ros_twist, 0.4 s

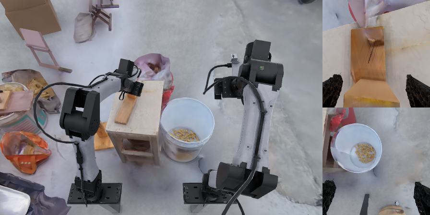R 272 -282 756, 49 -3 -87, -1 -100 2, 94. L 490 108 520, 54 -10 -83, -29 -95 -7, 77. Camera -165 -41 1296, 57 0 -82, 0 -100 -1

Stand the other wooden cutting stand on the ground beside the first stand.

right_twist: {linear: {x: 0.000, y: 0.000, z: 0.000}, angular: {x: 0.00, y: 0.00, z: 0.00}}
right_gripper: {position: 0.094}
left_twist: {linear: {x: -0.002, y: -0.005, z: 0.001}, angular: {x: 0.00, y: 0.00, z: 0.00}}
left_gripper: {position: 0.075}
